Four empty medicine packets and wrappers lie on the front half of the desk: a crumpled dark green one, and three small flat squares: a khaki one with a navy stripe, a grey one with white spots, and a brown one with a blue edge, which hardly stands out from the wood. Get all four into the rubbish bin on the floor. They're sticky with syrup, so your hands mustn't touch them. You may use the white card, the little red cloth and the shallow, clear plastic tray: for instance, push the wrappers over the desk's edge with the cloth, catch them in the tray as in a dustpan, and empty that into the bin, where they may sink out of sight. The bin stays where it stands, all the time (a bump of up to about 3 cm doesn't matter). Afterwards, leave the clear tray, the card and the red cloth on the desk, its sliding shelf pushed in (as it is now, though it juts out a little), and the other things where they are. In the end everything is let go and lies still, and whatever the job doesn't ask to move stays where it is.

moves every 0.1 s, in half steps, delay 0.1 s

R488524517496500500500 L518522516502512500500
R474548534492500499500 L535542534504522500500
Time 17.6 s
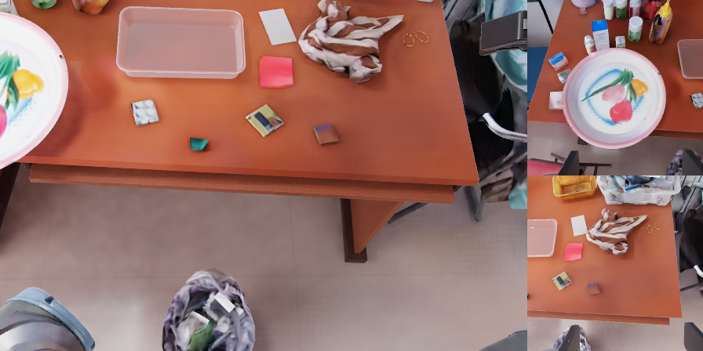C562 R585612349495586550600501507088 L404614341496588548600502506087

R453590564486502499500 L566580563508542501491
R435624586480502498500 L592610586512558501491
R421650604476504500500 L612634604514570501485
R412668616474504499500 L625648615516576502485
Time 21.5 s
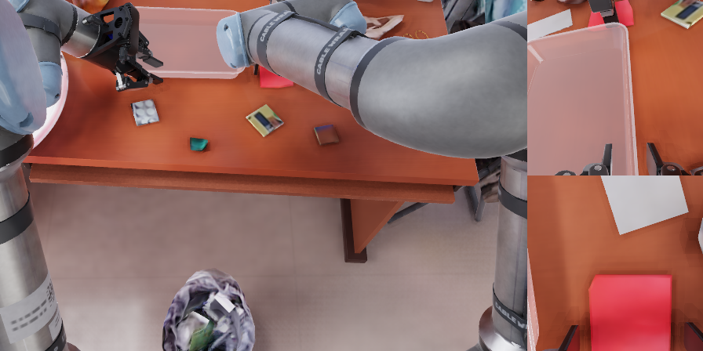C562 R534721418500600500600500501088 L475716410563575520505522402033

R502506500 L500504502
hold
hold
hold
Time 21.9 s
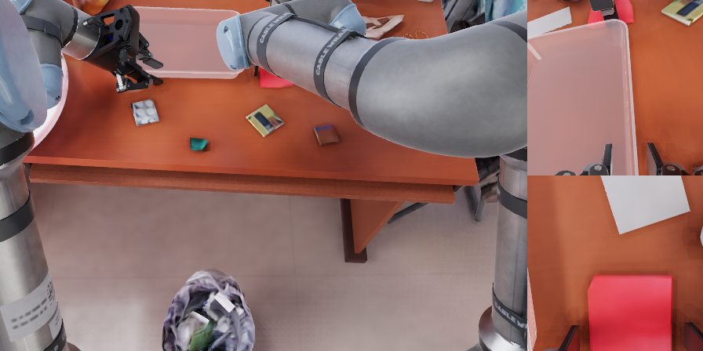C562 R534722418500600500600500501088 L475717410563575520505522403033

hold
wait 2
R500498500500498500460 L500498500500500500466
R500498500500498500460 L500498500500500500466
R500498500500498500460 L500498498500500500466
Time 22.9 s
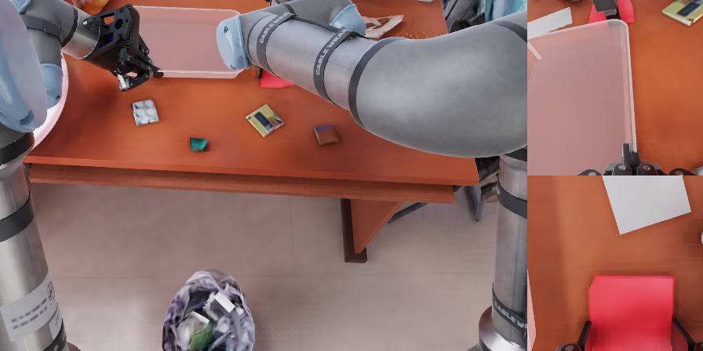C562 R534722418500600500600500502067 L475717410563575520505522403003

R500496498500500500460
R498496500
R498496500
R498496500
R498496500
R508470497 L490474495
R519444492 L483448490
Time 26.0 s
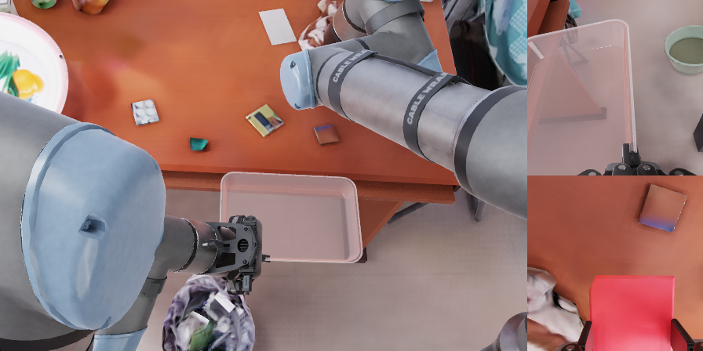C562 R552702408491597524413504451067 L529723319564575517500521402003

R504562496499554508490 L530526501
R502582498500532504490 L514514499
R502570498500516502490 L506508501
R500552498500508502490 L504504500
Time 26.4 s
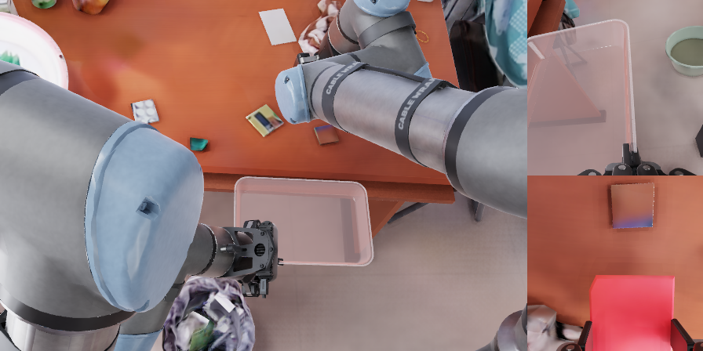C562 R553708407494596526403500476067 L534726319564575517500521402003

R500532498
R500518498
R500510498
R500508498
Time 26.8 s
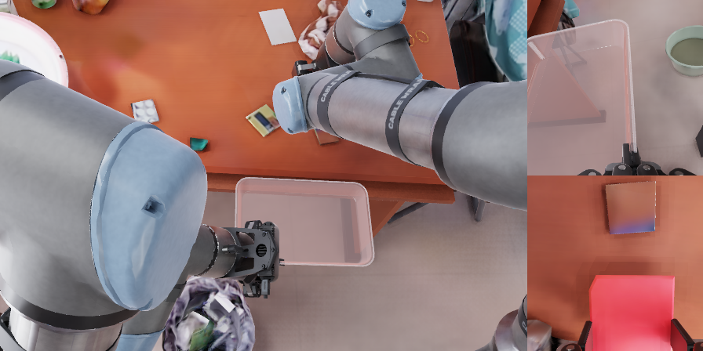C562 R553712407494596526402500479067 L535727319564575517500522402003

R500506500
hold
hold
hold
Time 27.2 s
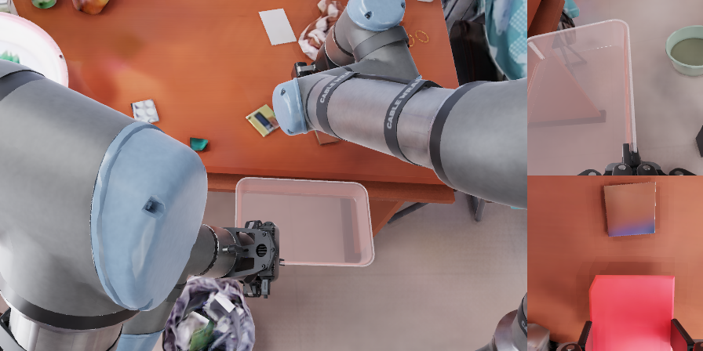C562 R553713407494596526402500479067 L535727319564575517500522402003

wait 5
R501518492 L500500504
R499538486 L501500510
R503540468 L501500510
R507538452 L501500510
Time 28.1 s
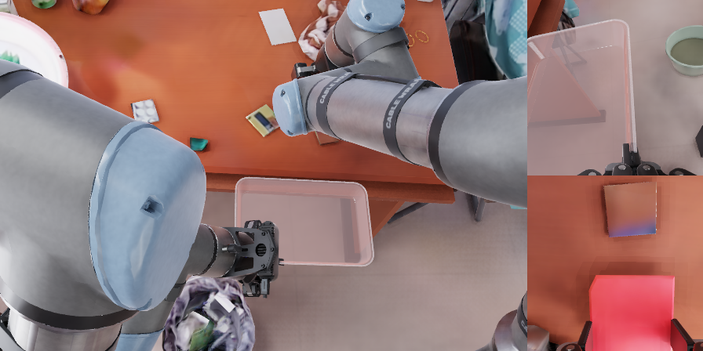C562 R553714407494596526402499479067 L535727319564575517500521402003

R514526423 L501500508
R521516396 L499500506
R525506370
R531502352
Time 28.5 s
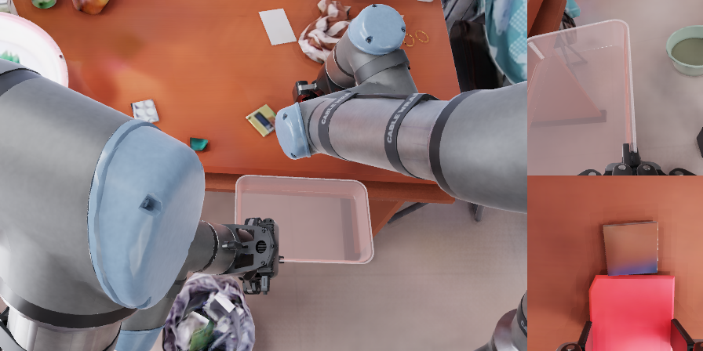C562 R554718399494597525402499479067 L535727321564575517500521402003

R532502340
R535500335
R534500347
R530500360
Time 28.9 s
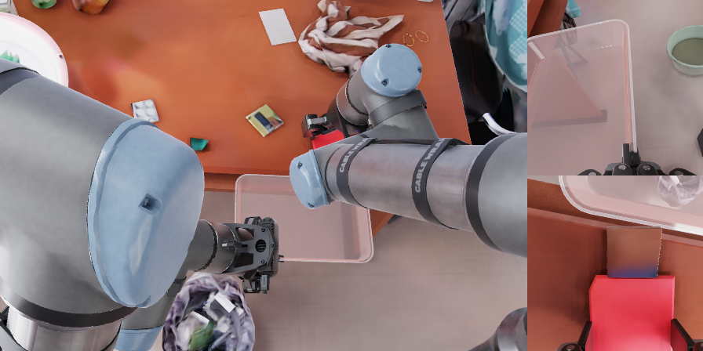C562 R558718380494597525402499479067 L535727321564575517500522402003

R519478417
R505454470
R474450538500504500490 L482500498
R445452589500510498490 L462500498
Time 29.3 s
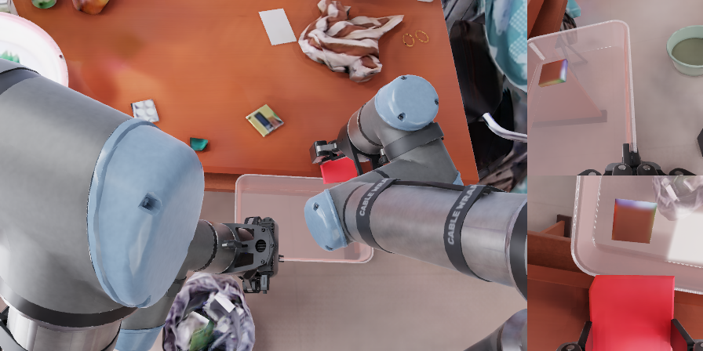C562 R561716369494596526402499479067 L534727321564575517500522402003

R414464634500514500490 L442500498
R393478660500518500490 L428498499
R377490676500522500490 L420498500
R370498686500524500490 L416498499
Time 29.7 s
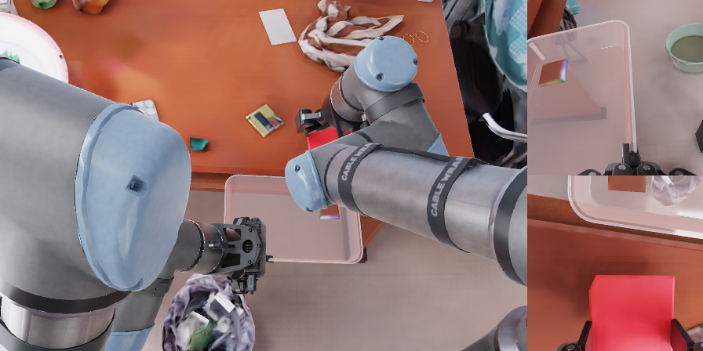C562 R552711383495596526401500484067 L529727321564575517500521402003

R368502686500524500490 L414498499
R368504686500524500490 L414498499
R390512654500520500490 L418498500
R411520624498516500490 L420500500
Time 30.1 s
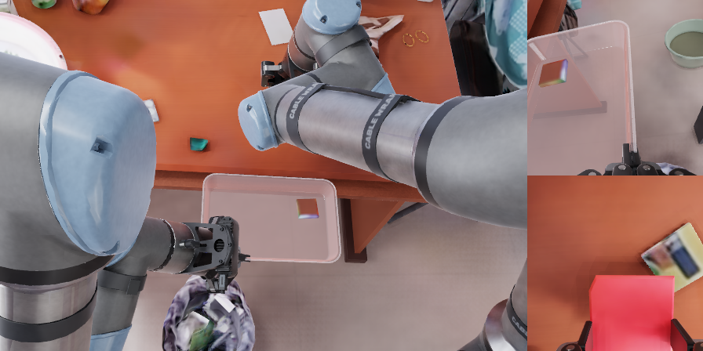C562 R537711405498596526400499494067 L518727321564575517500522402003

R441518580498510498490 L442500500
R463516548498506498490 L460500500
R479510526 L478500500
R489506511 L490500501
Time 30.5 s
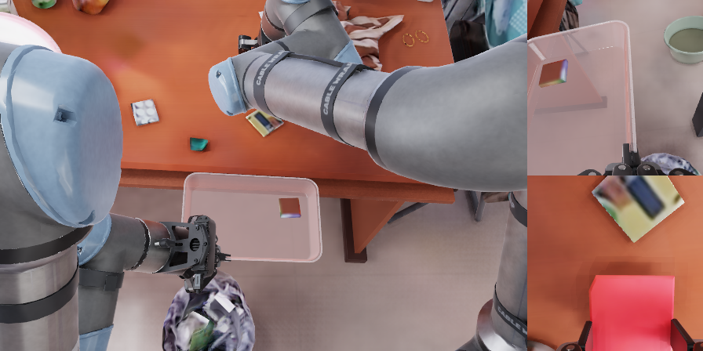C562 R528713417500597526400500499066 L511727321564575517500522402003

R495504506 L496500500
R498504502 L498498500
hold
hold
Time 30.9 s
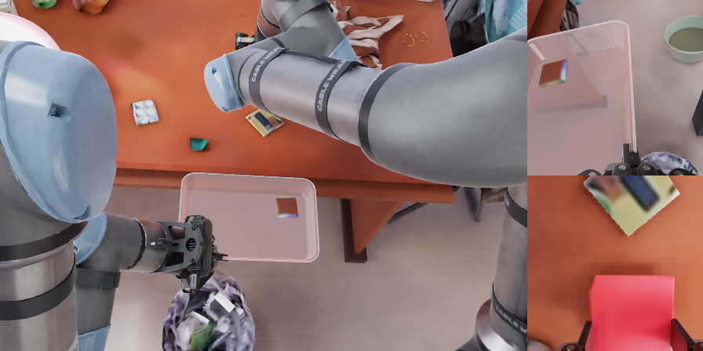C562 R527713418500597526400500500066 L510727321564575517500522402003

hold
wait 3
R499518494 L500500500500500498497
R497538488 L500498500
R497538472
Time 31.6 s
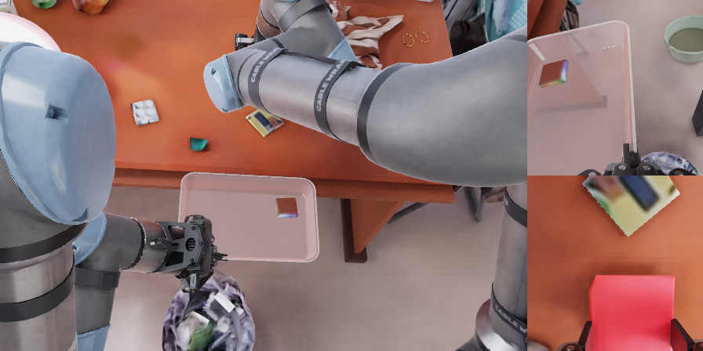C562 R527714418500597526400500500066 L510727321564575517500522402003

R499534456
R500524426
R500514398
R499504373
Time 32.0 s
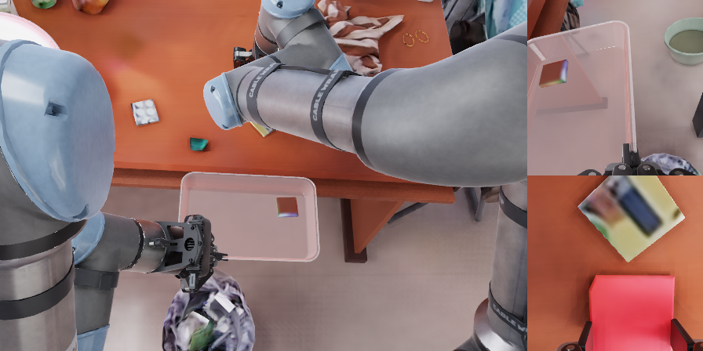C562 R527719413500597525400501500066 L510726321565574517500522402003

R501500355
R500498343
R501498337
R501498335
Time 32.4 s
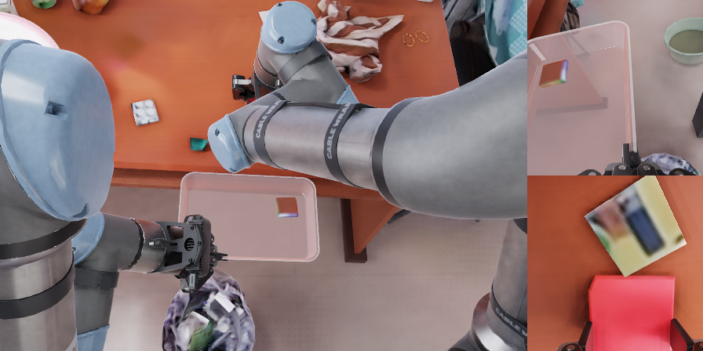C562 R527719396500597525400501500066 L510726320565574517500522402003

R501498333
R502498347
R502498361
R502476418
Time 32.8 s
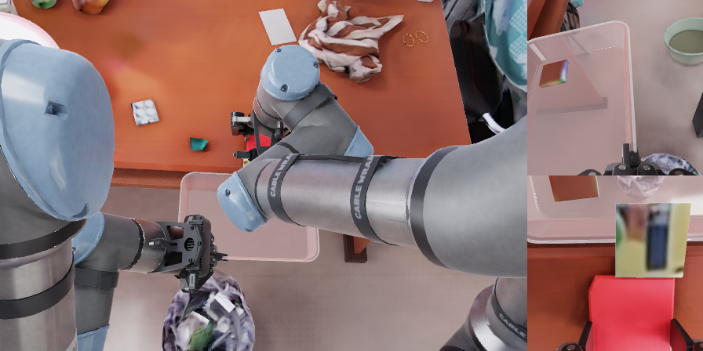C562 R527719377500597525400501500066 L510726320565574517500522402003

R501454470
R469448527 L480500500
R439448566 L460500500
R399460598 L438500502
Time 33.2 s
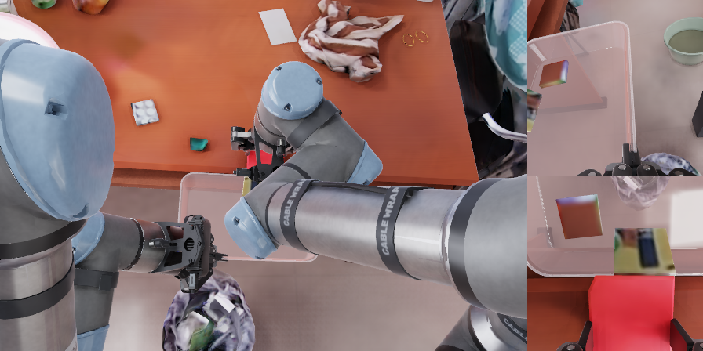C562 R526715371500597525400501500066 L509727320565574517500521402003

R370476615 L424498500
R353488622 L416498499
R345494623 L410498499
R367506603 L412498499
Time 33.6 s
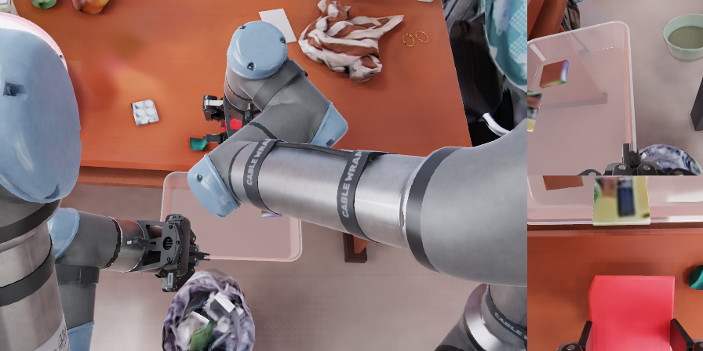C562 R512712384500597526400500500066 L501727321564575517500521402003

R393516582 L416498499
R428516553 L438498500
R457512532 L458498500
R476508518 L478498500
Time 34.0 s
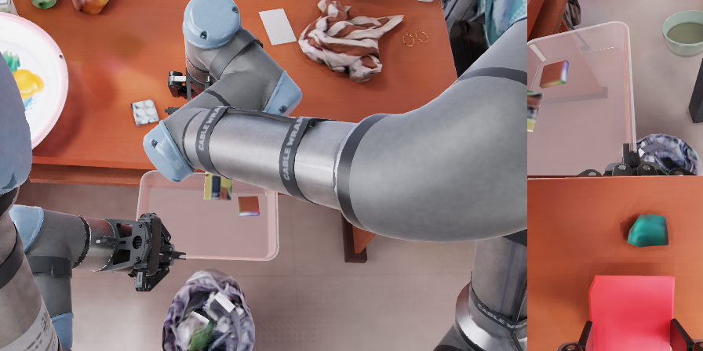C562 R498713394500597526400500500066 L491727321564575517500521402003

R489504509 L488498499
R496502504 L496500500
hold
hold
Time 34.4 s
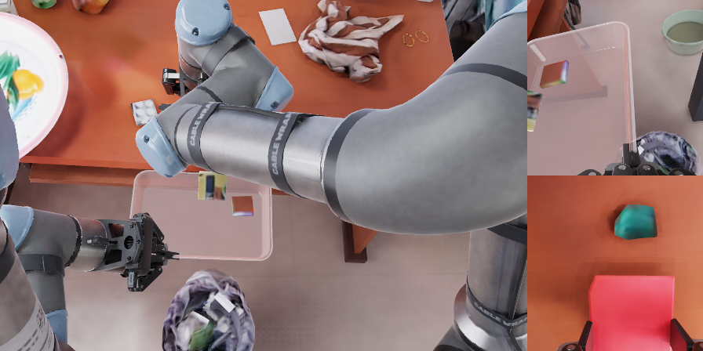C562 R496714395500597526400500500066 L489726320565575517500521402003

hold
hold
R496518496 L500498500500500498497
R493536491
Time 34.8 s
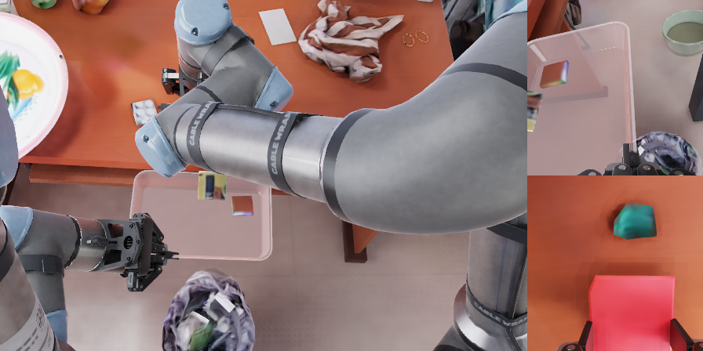C562 R496714396500597526400500500066 L489726320565574517500522402003

R493538475
R494534461
R497524431
R500514405
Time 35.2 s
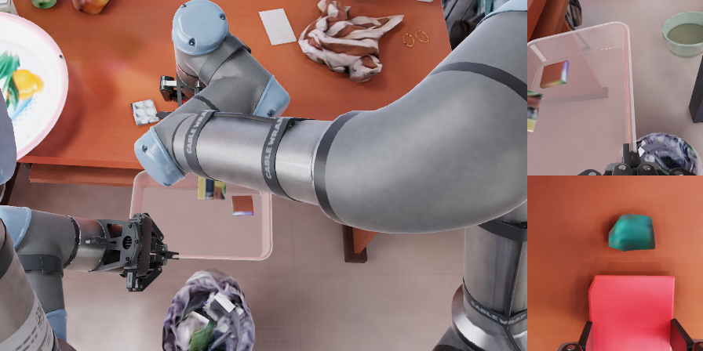C562 R495718393500597526400501500066 L489726320565574517501522402003

R500504381
R500500363
R502498365
R503498374
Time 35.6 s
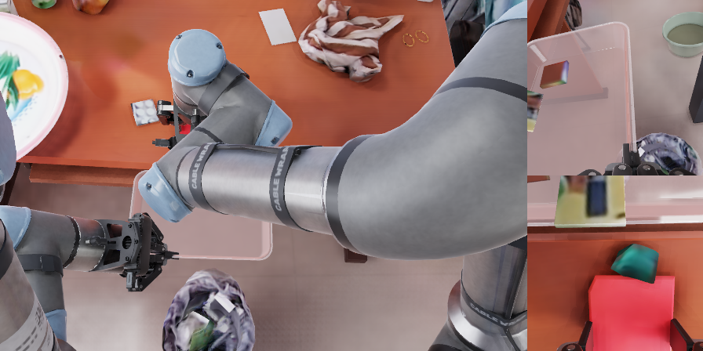C562 R495719380501597525400501500066 L489726320565574517501522402003

R502476426
R501454474
R474448536502492502490 L482500500
R449448581502484502490 L462500500
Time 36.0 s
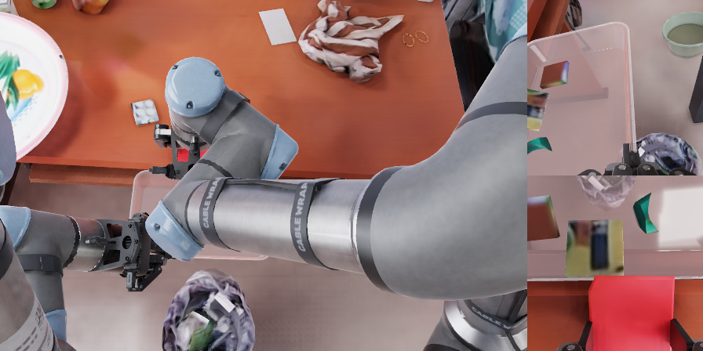C562 R495717370500597525400501499066 L488726320565574517501522402003

R415460622502476502490 L446500498
R393476646500468500490 L436500499
R375488660500464500490 L450500499
R366496667500460500490 L466500499
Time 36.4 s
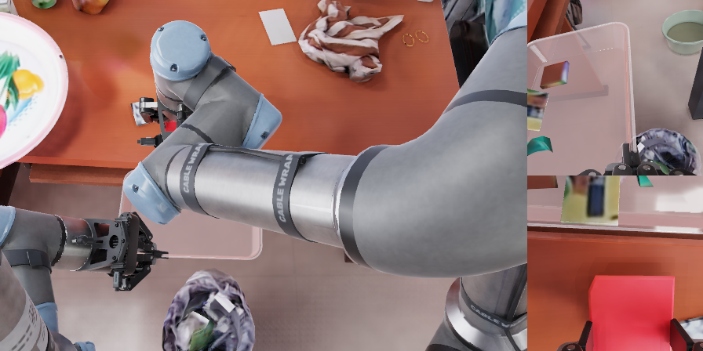C562 R486712382498597526400500491066 L483726321565574517501522402003

R364500669500460500490 L480500498
R366502667500460500490 L490500499
R389510639500466500490 L496500500
R412518610500474500490
